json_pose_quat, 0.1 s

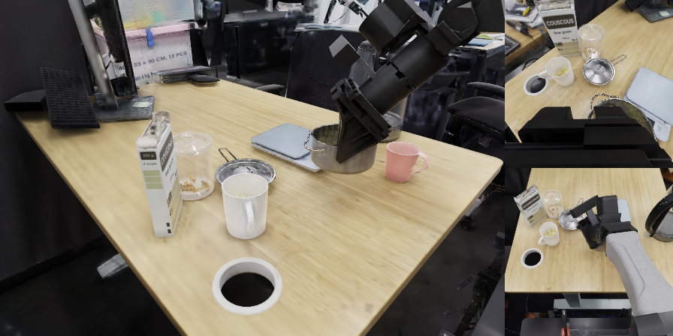R 384 105 100, 53 44 -73, 63 -77 -1, 6. Camera 131 534 348, 65 -58 -49, -67 -74 -2
{"arm": {"position": [0.384, 0.105, 0.100], "rotation": [0.127, -0.876, -0.312, -0.346], "gripper": 0.006}}

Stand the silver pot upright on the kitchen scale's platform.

{"arm": {"position": [0.410, 0.092, 0.111], "rotation": [0.132, -0.868, -0.324, -0.351], "gripper": 0.000}}
